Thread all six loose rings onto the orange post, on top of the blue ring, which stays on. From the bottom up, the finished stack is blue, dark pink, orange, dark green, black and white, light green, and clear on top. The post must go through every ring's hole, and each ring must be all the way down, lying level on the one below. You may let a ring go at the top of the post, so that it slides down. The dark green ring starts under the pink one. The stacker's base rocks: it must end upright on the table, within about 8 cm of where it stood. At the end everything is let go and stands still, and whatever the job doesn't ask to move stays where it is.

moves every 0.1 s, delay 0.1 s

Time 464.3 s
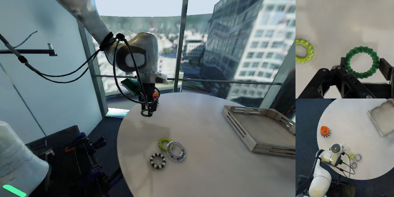C528 R499581368498600499447499585063e419448315

R508453551494503504490
R511457552494503503490
R512466550494503503490
R513474546493503503490
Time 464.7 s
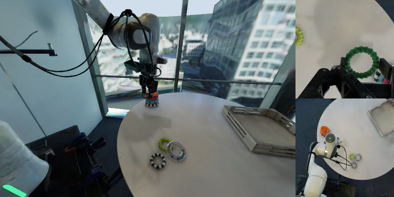C528 R500566384494600498447499585063e418449318

R514481541493503502490
R515484540493503502490
R515484541493503502490
R515484541493503501490
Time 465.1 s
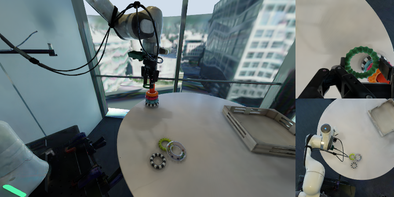C528 R502559397491599495447500585063e423453324

R516485542493503501490
R516486544493503501490
R516488543493503501490
R514493531494503500490
